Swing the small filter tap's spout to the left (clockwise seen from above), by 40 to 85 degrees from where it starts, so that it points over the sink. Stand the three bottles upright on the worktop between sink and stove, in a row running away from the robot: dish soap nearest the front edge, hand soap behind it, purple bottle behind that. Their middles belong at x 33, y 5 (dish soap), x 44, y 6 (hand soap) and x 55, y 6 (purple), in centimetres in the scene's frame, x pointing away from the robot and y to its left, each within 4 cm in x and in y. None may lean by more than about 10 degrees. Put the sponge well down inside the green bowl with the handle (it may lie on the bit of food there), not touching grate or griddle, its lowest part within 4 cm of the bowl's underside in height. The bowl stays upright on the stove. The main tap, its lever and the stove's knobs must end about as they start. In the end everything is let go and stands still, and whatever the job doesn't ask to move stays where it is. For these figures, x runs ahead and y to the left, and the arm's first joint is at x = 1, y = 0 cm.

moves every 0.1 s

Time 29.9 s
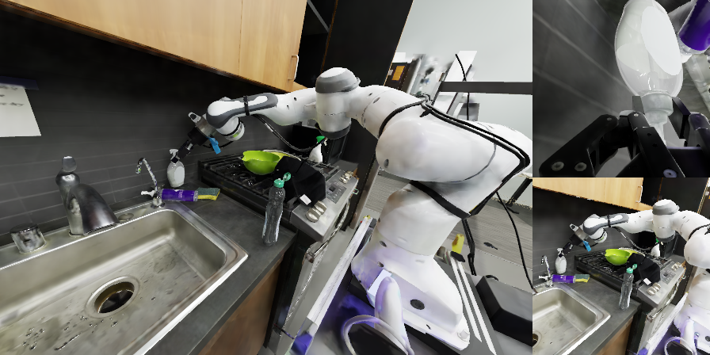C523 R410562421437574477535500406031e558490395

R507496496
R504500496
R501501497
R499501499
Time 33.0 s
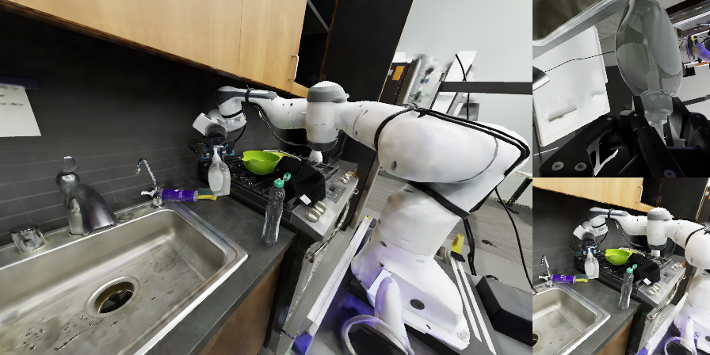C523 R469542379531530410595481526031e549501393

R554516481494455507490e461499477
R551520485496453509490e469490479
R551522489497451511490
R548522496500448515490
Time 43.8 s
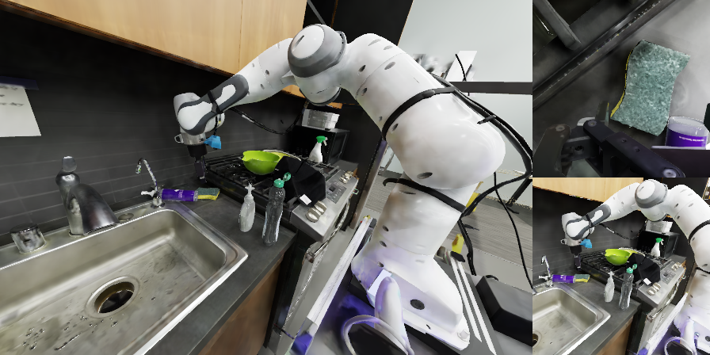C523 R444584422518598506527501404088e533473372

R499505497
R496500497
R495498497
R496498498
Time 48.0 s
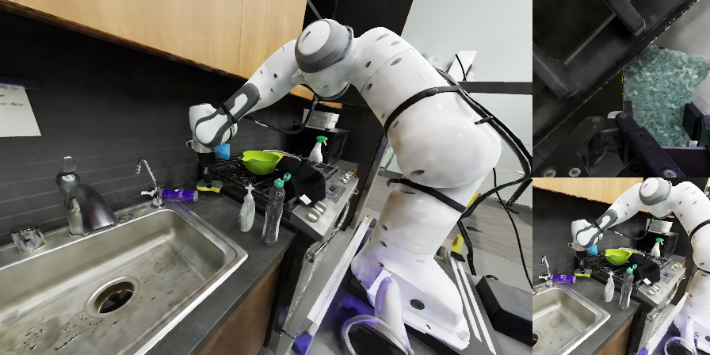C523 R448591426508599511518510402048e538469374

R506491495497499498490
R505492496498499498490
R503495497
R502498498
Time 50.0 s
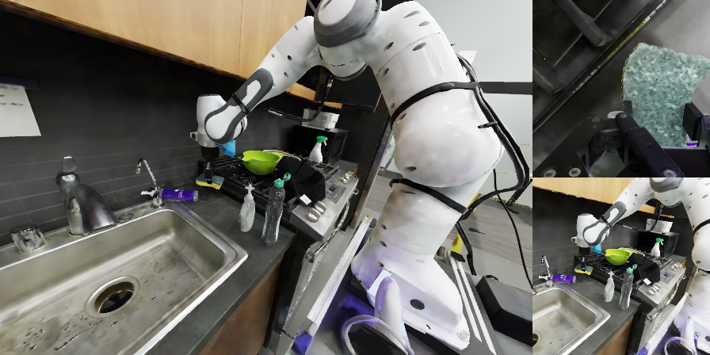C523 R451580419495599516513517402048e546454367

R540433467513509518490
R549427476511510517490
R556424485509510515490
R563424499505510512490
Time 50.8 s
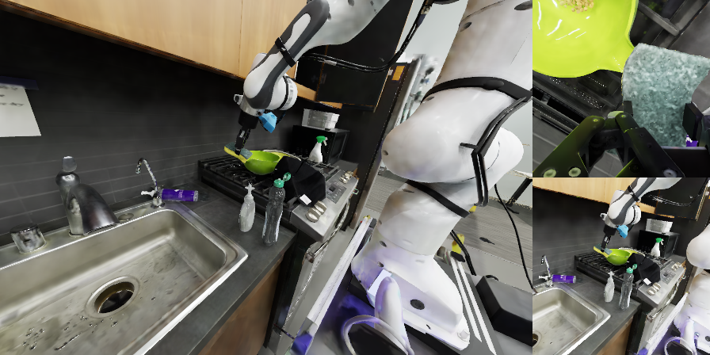C523 R482544423476594523489521403048e571428338

R554478545492503502490
R548499551489503502490
R541513557486502502490
R528527554487501502490
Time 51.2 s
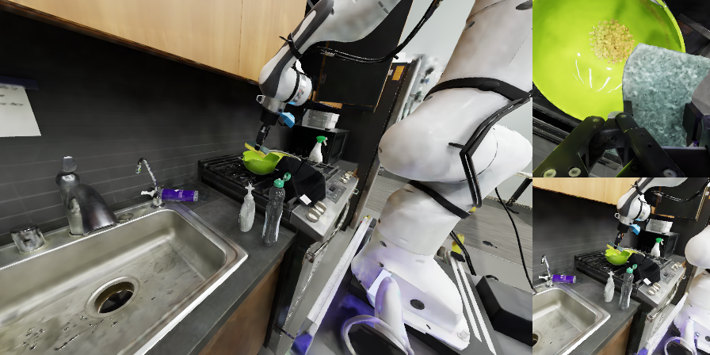C523 R500543436477596514484510402048e574428340

R517537550488500502490
R504544538491500503490
R496545527493499502490
R491539518496499502490
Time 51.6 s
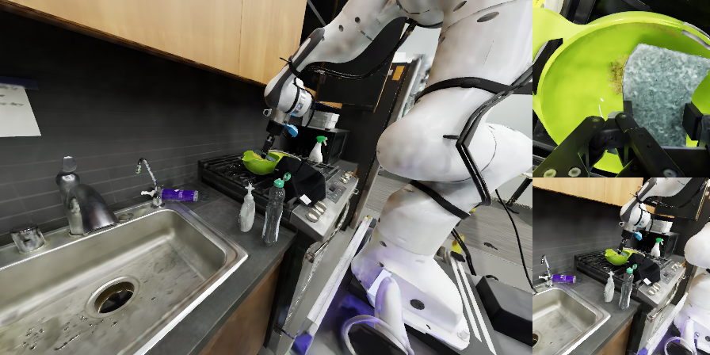C523 R507556444476597504482500402048e574433354

R489532515
R489523514
R490517514503499501490
R491509514503499501490
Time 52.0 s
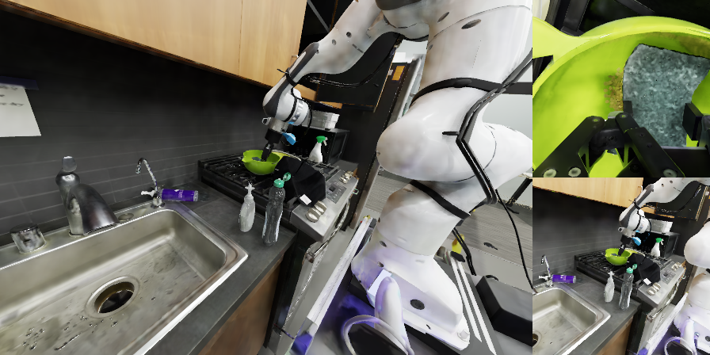C523 R506564445475597501482497402048e573436360

R491504513504499501490
R491501513504499501522
R492500513504499501522
R492500512503499500522
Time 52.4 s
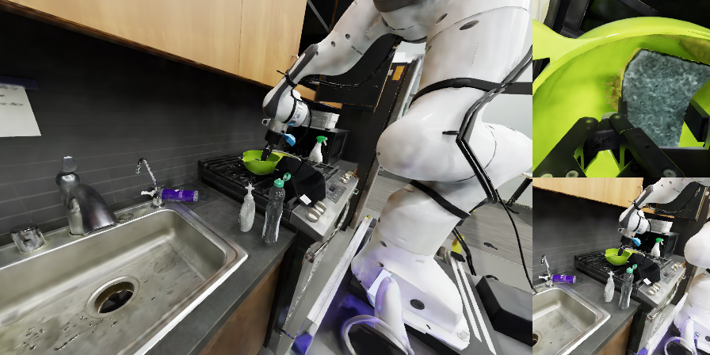C523 R506564445475597502482497402061e573436361

R492500512503499500513
R493500510503499500500
R495501507
R498501504
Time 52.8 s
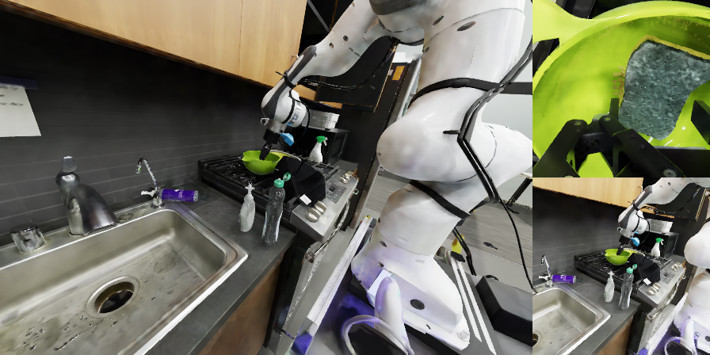C523 R504564448474597504484500401070e572437362

R500501502
hold
hold
hold
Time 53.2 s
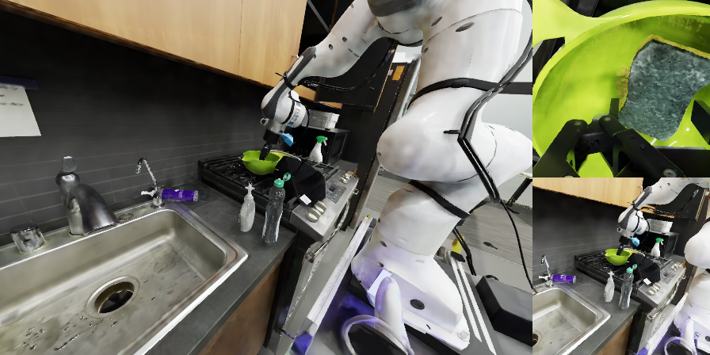C523 R504565448475597504484500401070e572438363

hold
hold
hold
hold
hold
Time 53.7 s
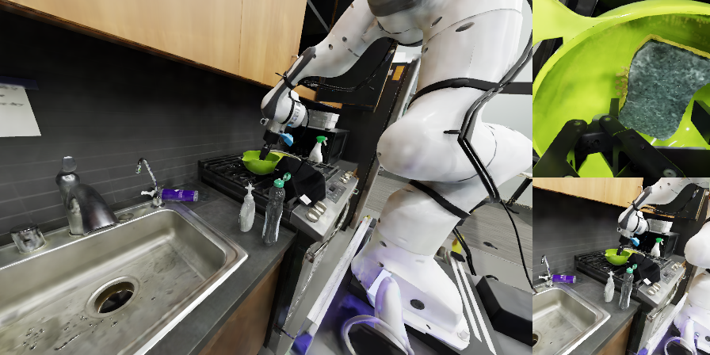C523 R504565448475597504483500401070e572437362

hold
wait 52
R501492500
R502485500
R503467498
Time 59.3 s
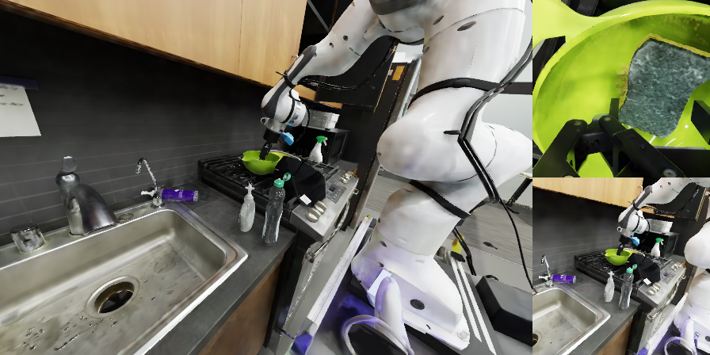C523 R504563448475597505483501401070e573436361

R504452495500499500500
R498449490502499499500
R491451485504498499500
R476465473508497498500
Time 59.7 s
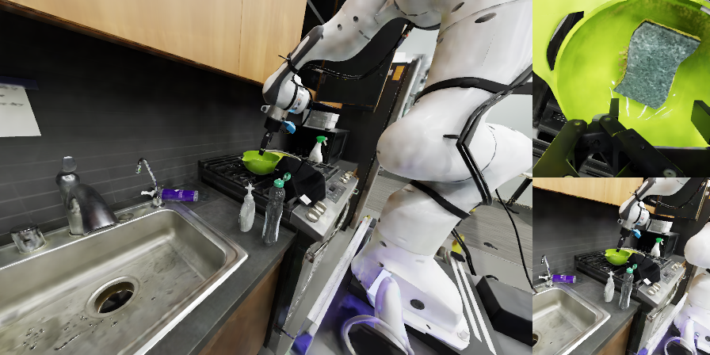C523 R503549447476597508485505401070e573432353

R465479462512496497500
R451497452517494495500
R441509448521493494500
R435523448521493494500
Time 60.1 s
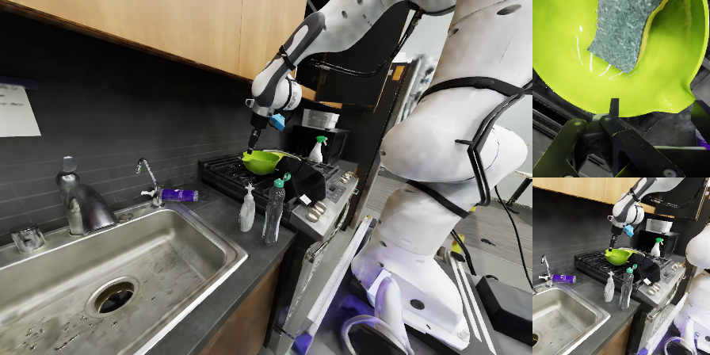C523 R488547434482596522492521403070e570430345

R432532450520492495500
R430541457515492494500
R426549463511493493500
R421551471505494491506
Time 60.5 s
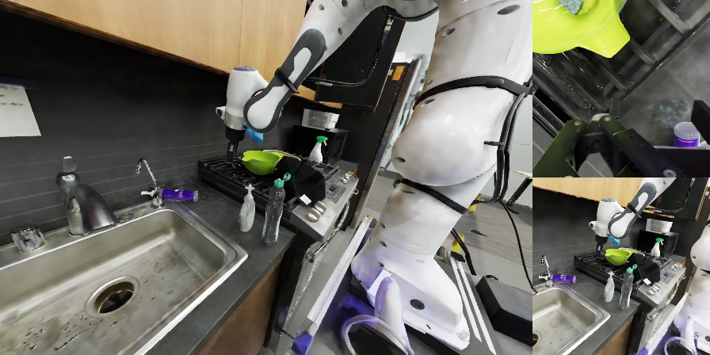C523 R470557417487592537503537407070e561433347

R417552478500495488506
R412547484493496483505
R408544486487497479500
R411539488482498478500
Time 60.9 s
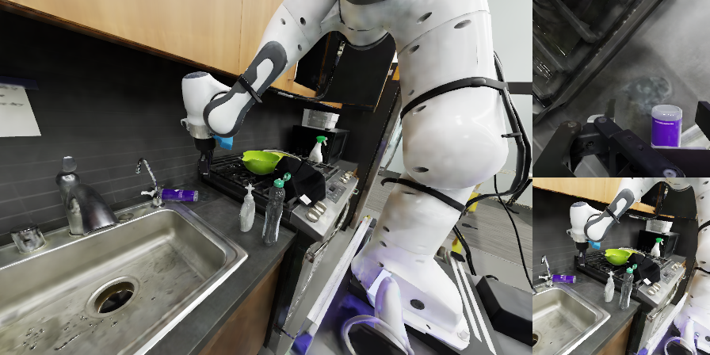C523 R449567409502594533512532406076e545445355

R429532491483498484500
R435530494482498486500
R450525498484499489500
R454526496484499489500
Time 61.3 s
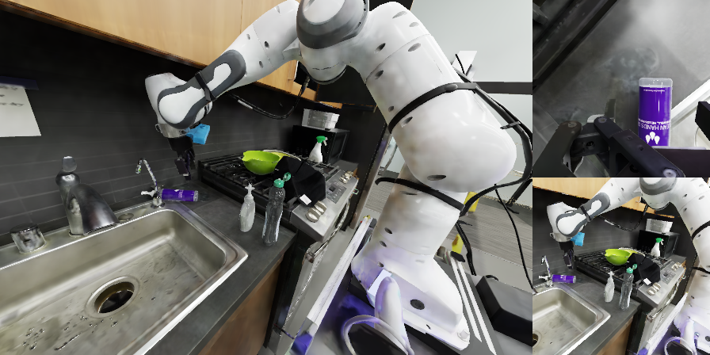C523 R435571406515596522515520403076e532461360

R455528492484499489500
R463532492487498491500
R470534493489498495500
R478528498492499498500
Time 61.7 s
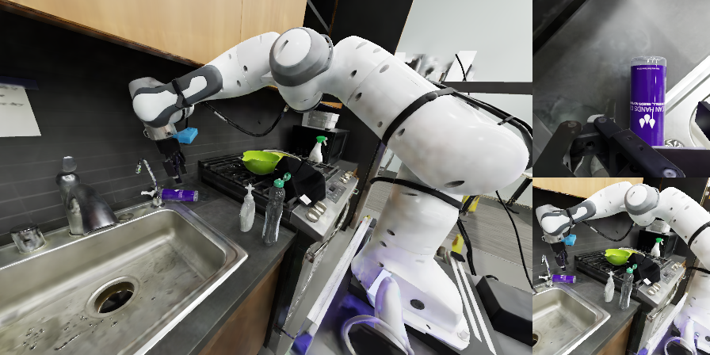C523 R426577404525596512517508402076e520481360

R487521499494499499500
R492514499495499500500
R494510497496498500500
R495509495496498499500
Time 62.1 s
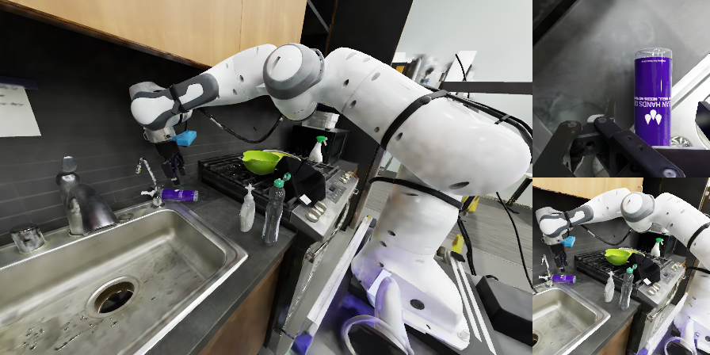C523 R425579406525596511516507401076e518486360

R496509494496498499500
R495509497497498500500
R495505501
R497500504
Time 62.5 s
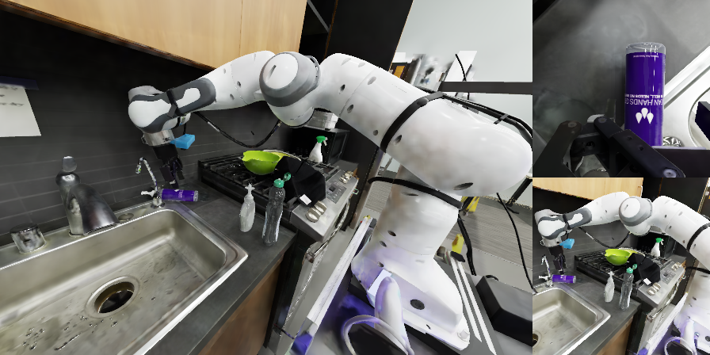C523 R424582403525596507518503402076e517490359

R499497504
R500496503
R501497501
R501498500
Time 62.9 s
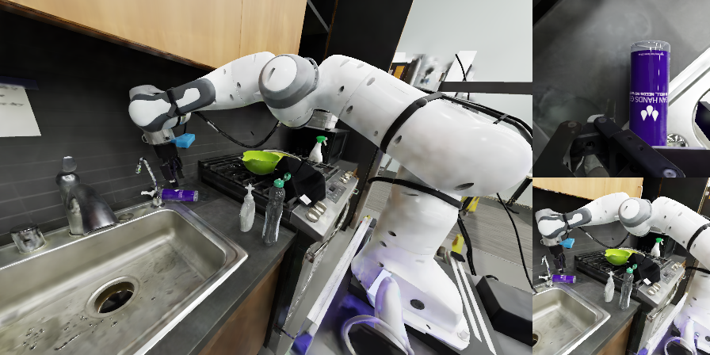C523 R423582404524597507518503402076e517491359

R502499499
R502499499
R502499499
R502499500
R502499500
R502499500
R502499499
R502499499
R502499499
R502506499
R502514500500501499500
R502528500501501498500
R500539501501502497500
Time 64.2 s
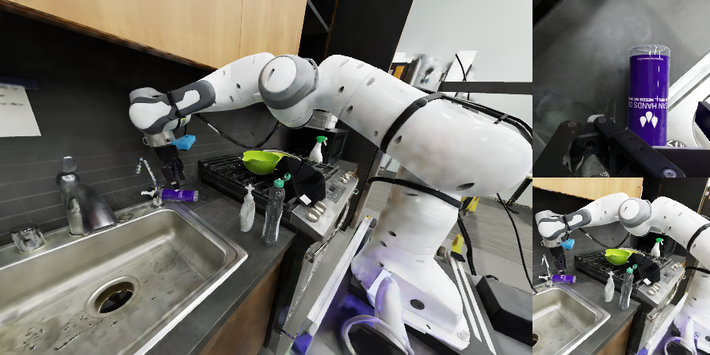C523 R424583404526596508518503402076e517491359

R498544500
R494544501
R492536502
R492528504
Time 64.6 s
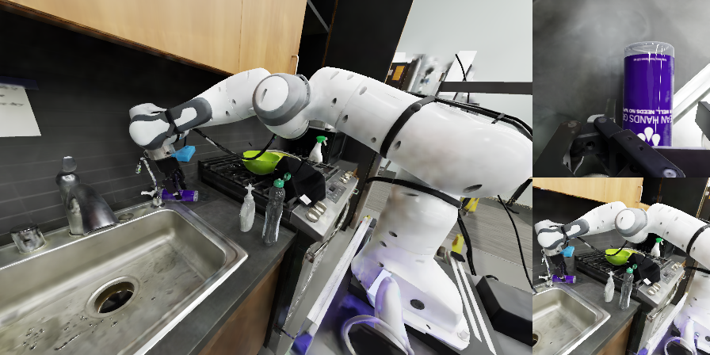C523 R426595403530595508518502402076e515500358

R492519505
R492512505
R492508505501501502460
R493507505501501502460
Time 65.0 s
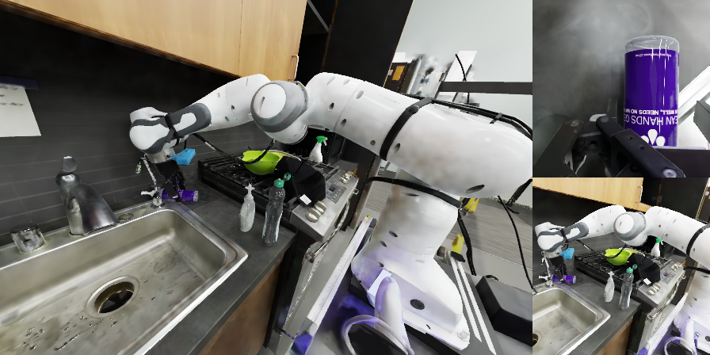C523 R425598403529595507517502402073e514503357

R494507504501501502460
R495508504501501501460
R495506504501501501460
R495505504501500502460e499512498
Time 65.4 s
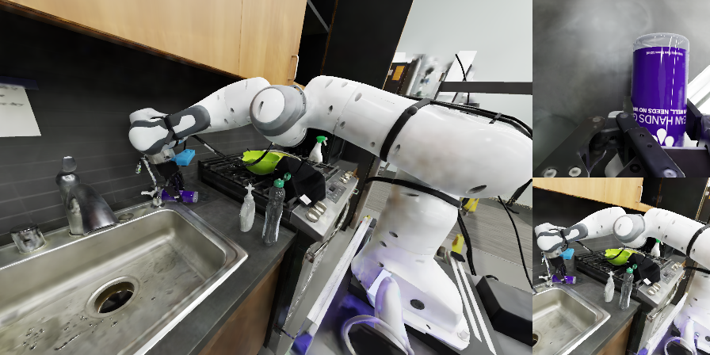C523 R425598403530595507517502401048e514505357

R495499505501500502460e500503500
R495493505501500502460e501496502
R495480504
R495467504
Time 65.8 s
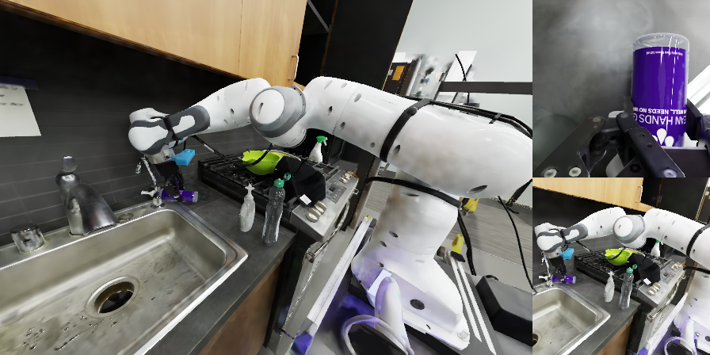C523 R425598403530595508516503401047e514505357

R495461504
R497458503
R500464501
R502473499
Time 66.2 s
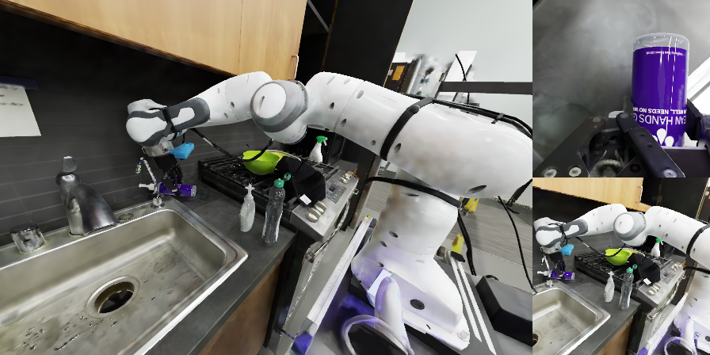C523 R423591405527596509516505401047e514503357

R504481498
R505485498
R505485498
R505485498
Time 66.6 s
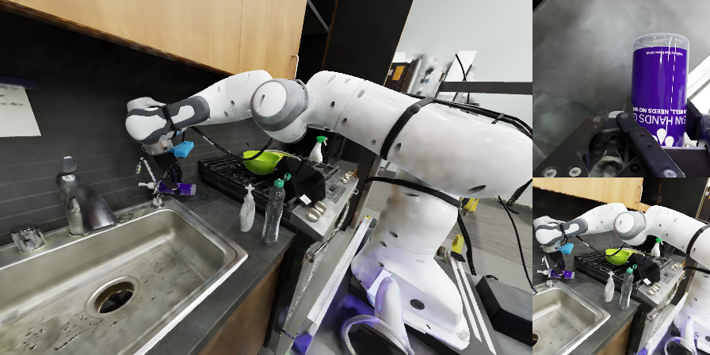C523 R423590405527596509516505401047e514502357

R505487498
R506490498
R506497498
R505502498
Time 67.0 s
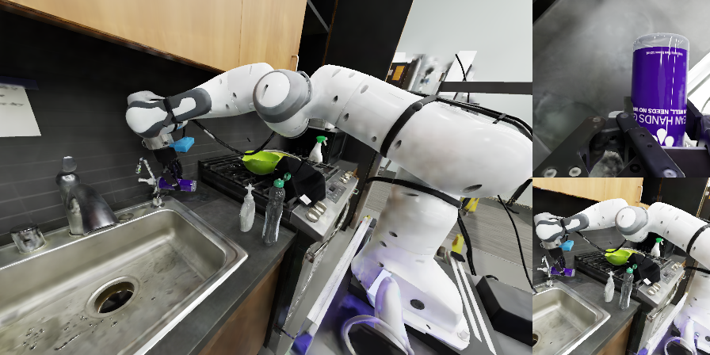C523 R424586405528596508516504401047e515498357

R503505498
R500505499
R498503500
R497501501
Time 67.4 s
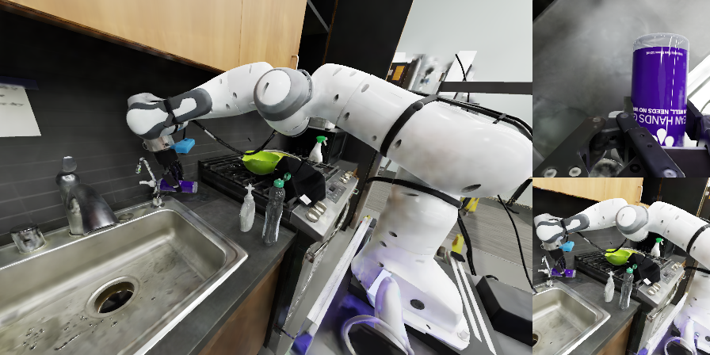C523 R425587404529595508517503401047e515497358

R496500502
R496500502
R496500502
R496500502
R496500502
R496500502
R496500501
R497501501
R498502500
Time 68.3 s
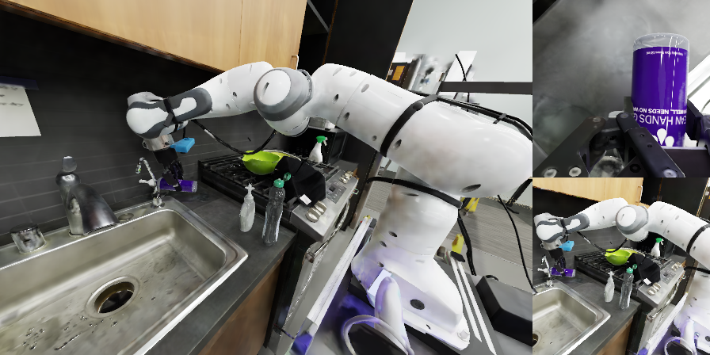C523 R424586404528596508517503401047e515497358

R498503500
R499503500
R499503500
R500503500
R500502501
hold
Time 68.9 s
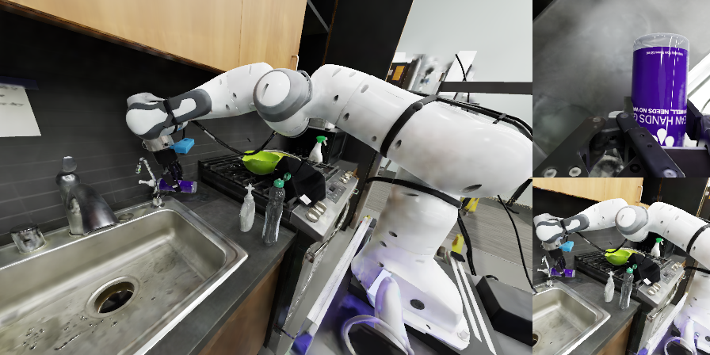C523 R424587404528596508516504401047e515498358

hold
hold
hold
hold
R502500500502502501490
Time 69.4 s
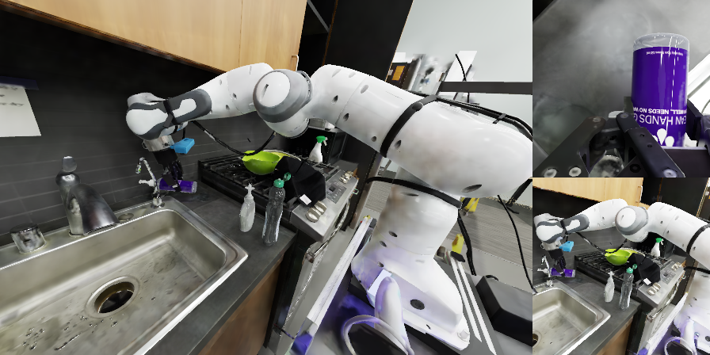C523 R424587404528596508516504401047e515497358

R505499500503505503490
R512498499508513506490
R523495498511519508490
R536489496516527511490
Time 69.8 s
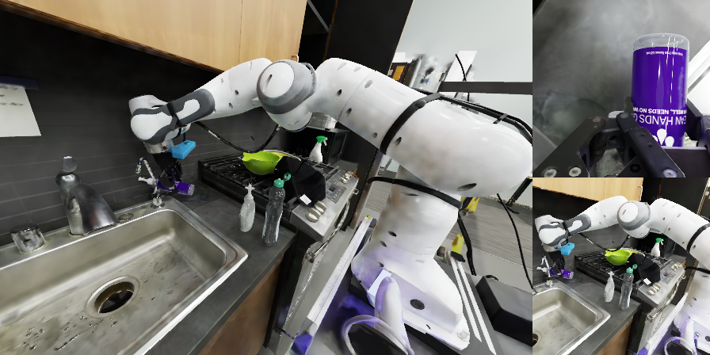C523 R421589405520597512502512401047e517491359

R549485495520533513490
R559482496524537516490
R568485497526539518490
R576489494526538519490
